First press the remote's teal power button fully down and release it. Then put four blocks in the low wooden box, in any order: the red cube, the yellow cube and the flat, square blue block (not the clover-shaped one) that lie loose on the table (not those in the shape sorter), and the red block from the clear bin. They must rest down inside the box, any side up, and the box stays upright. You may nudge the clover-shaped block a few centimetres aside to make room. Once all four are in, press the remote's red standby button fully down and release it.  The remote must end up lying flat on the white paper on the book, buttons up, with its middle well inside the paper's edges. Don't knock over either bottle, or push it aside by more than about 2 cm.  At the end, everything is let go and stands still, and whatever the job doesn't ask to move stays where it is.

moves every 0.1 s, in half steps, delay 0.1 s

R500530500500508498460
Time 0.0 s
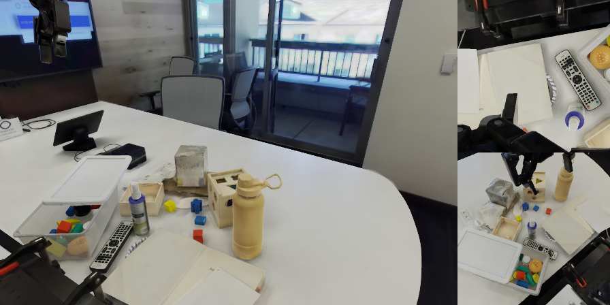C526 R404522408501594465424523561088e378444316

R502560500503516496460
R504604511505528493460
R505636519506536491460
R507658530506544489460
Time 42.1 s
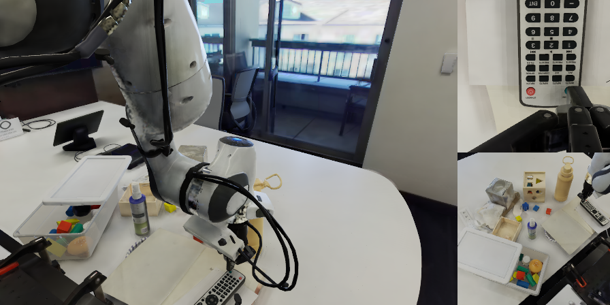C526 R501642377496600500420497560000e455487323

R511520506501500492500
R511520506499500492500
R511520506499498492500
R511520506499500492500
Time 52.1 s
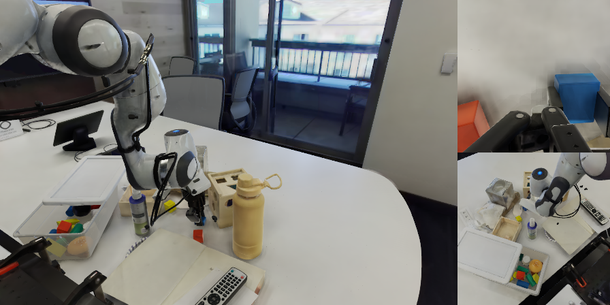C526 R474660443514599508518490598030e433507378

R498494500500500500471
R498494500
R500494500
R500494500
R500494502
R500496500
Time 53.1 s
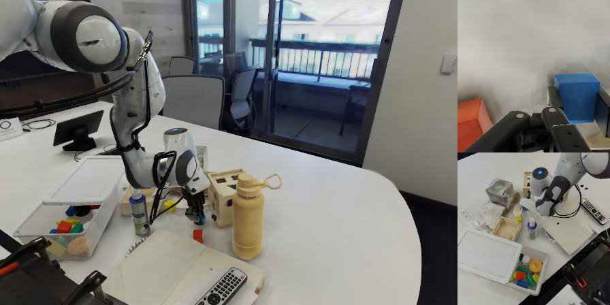C526 R474658443514599508518490598029e432504377

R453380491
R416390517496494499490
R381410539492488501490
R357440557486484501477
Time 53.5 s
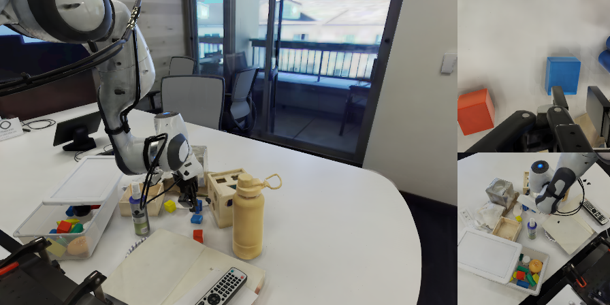C526 R467644444514599510516488598020e428493375

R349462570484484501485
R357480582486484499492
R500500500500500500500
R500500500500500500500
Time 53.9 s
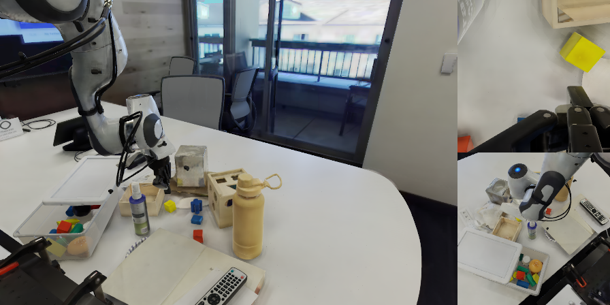C526 R444637455512599507507492599000e418486378

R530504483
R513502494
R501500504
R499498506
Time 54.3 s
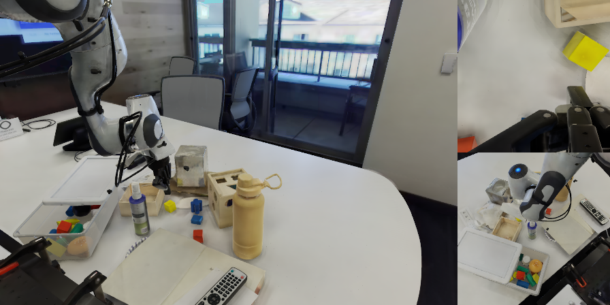C526 R446637453512599507509492599000e418486378

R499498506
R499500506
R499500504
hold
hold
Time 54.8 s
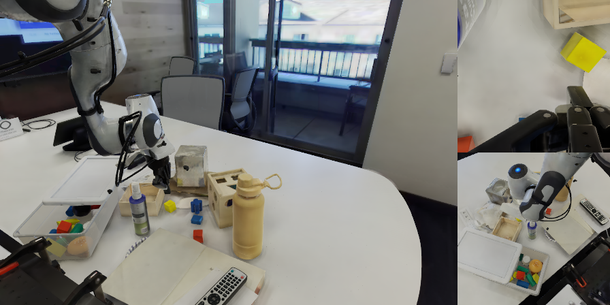C526 R445637454512599507508492599000e418486378

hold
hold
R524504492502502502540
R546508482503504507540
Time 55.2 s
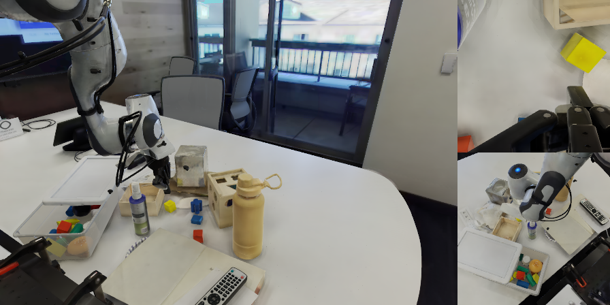C526 R445637454512599507507492599000e418486378

R579512468504508511540
R603514458505510515536
R609518459505512515528
R606520466505510517518
